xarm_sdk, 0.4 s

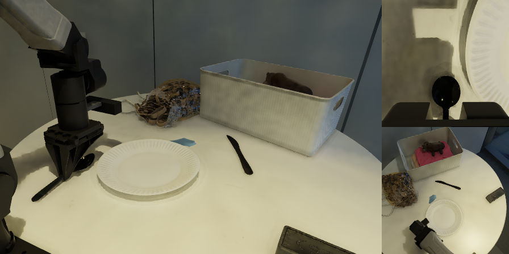R 178 40 15, -3 -2 -100, 0 -100 2, 7. Camera -132 -358 342, 84 34 -43, 39 -92 4
arm.set_servo_cartesian([177.9, 39.9, 15.3, 179.0, 1.9, -0.1])
arm.set_gripper_position(86)

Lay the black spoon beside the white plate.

arm.set_servo_cartesian([177.4, 40.5, 28.3, 179.1, 2.3, -0.4])
arm.set_gripper_position(621)
